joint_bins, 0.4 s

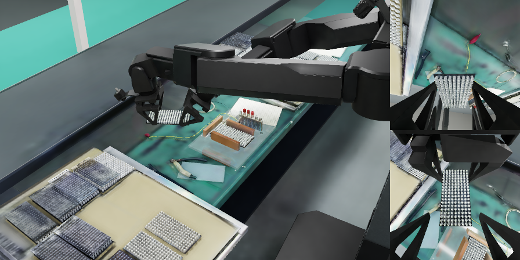R joints -66 -1 89 -79 -72 -56 47, 523 124 146, 55 25 -79, 40 -91 -1, 98. L joints 81 -6 -106 26 116 42 -81, 608 160 132, -19 -8 -98, 40 -92 -1, 67. Camera -34 1019 892, 40 -69 -61, -86 -50 0

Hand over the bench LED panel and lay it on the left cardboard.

128 138 131 98 131 105 134 254 129 116 128 137 128 124 129 142
